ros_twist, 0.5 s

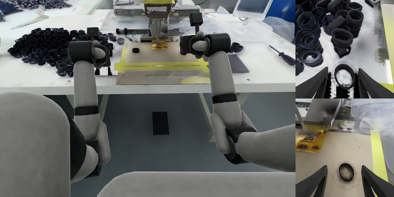R 700 -110 61, 90 14 -42, 16 -99 0, 49. L 636 269 19, 81 9 -58, 10 -99 -1, 44. Base. Camera 66 60 368, 69 1 -72, 1 -100 0

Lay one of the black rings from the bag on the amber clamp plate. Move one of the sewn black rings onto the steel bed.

right_twist: {linear: {x: 0.028, y: -0.003, z: -0.066}, angular: {x: 0.00, y: 0.01, z: -0.01}}
right_gripper: {position: 0.050}
left_twist: {linear: {x: 0.077, y: -0.134, z: 0.075}, angular: {x: 0.00, y: 0.00, z: -0.24}}
left_gripper: {position: 0.056}
cmd_vel: {linear: {x: 0.000, y: 0.000}, angular: {z: 0.000}}
